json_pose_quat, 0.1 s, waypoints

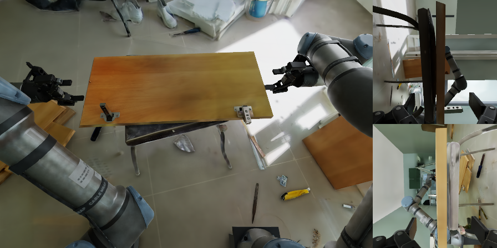R 571 -313 469, -11 99 -1, -1 -1 -100, 87. L 519 384 468, 6 -100 0, 0 0 100, 87. Camera 104 2 1027, 45 -1 -89, 0 -100 1
{"right": {"position": [0.571, -0.313, 0.469], "rotation": [0.704, -0.708, -0.036, 0.040], "gripper": 0.087}, "left": {"position": [0.519, 0.384, 0.468], "rotation": [0.705, 0.708, 0.022, 0.020], "gripper": 0.087}}

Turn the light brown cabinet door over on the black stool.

{"right": {"position": [0.571, -0.312, 0.469], "rotation": [0.706, -0.706, -0.036, 0.039]}, "left": {"position": [0.519, 0.383, 0.471], "rotation": [0.704, 0.710, 0.016, 0.015], "gripper": 0.088}}
